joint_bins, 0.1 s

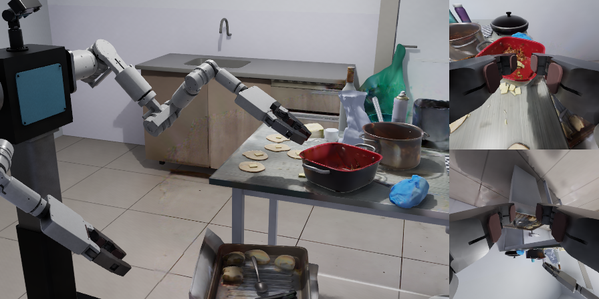R joints 119 -84 80 111 36 -99 -17, 555 -259 -63, 44 51 -74, -70 71 8, 57. L joints -130 -81 115 -96 -3 72 -25, 906 397 161, 87 -6 -49, -7 -100 -1, 42. Torso joints 342. Base. Head 20 57. Camera 1316 -1268 734, -38 86 -34, 92 40 0

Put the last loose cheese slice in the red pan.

128 128 128 128 128 128 128 145 130 131 127 118 123 132 130 123 128 128 128 128 128 128
